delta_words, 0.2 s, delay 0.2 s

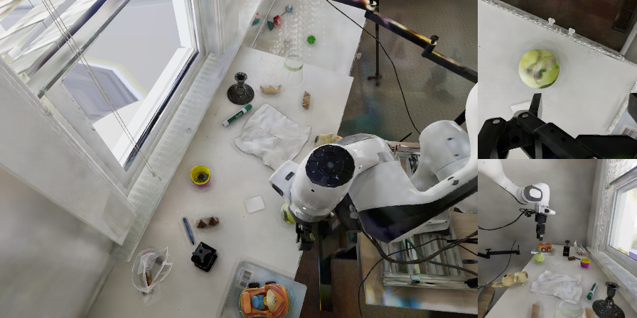R 143 782 223, 2 100 3, 2 3 -100, 87. Camera 915, 0 89 45, 100 0 0

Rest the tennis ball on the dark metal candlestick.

R right 3 down 45 away 60 tipnear 2 tipleft 1 open 1
